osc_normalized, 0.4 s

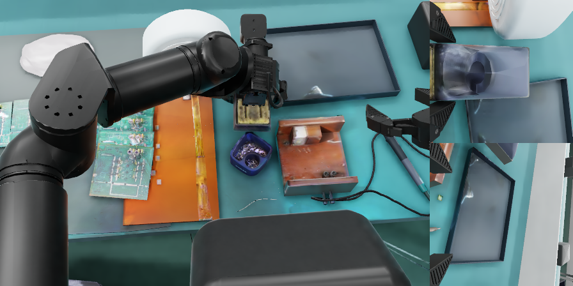R 484 -340 143, 78 22 -58, 28 -96 0, 108. L 548 -71 77, 29 -3 -96, -10 -100 0, 84. Camera 30 53 911, 44 -3 -90, -8 -100 0

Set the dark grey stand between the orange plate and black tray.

[0.000, 0.000, 0.000, 0.000, 0.000, 0.000, -1.00, 0.044, 0.007, -0.025, 0.000, 0.012, 0.006, -0.12]
